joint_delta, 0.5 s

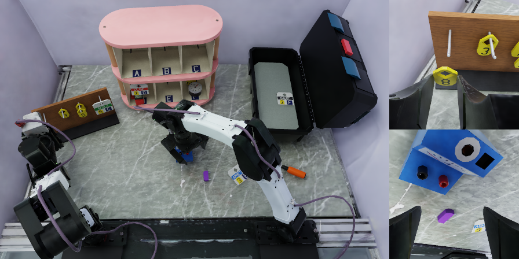R joints 51 127 104 -67 10 11, 268 -6 52, 15 -9 -98, 63 -76 17, 78. L joints 35 68 17 37 11 1, 308 483 138, 90 40 -19, 41 -91 3, 27. Camera -185 13 961, 52 -3 -85, -2 -100 2

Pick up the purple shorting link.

R550512514386472168498 L500500500498500500473
